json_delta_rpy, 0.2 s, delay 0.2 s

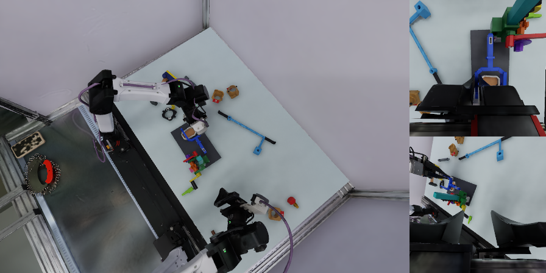R 279 -241 192, 58 57 -58, 35 -82 -45, 71. L 350 60 92, -2 -70 -71, -100 6 -3, 8. Camera 217 -169 955, 15 21 -97, 81 -59 0

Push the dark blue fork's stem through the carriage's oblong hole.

{"right": {"grip": 0.84}, "left": {"position": {"x": 0.4, "y": 0.3, "z": -0.2}, "rotation": {"roll": -0.1, "pitch": -0.2, "yaw": 0.0}, "grip": 0.00}}
